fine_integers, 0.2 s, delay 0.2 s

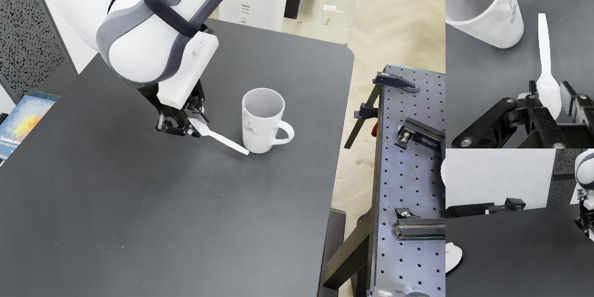R 542 23 84, -43 -13 -89, 15 96 -21, 30. Camera 370 436 620, 16 -56 -81, -96 -28 0
54173,2342,8439,-2722,-26870,2476,3014

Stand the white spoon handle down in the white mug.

50070,1765,13461,-7698,-27782,3571,5
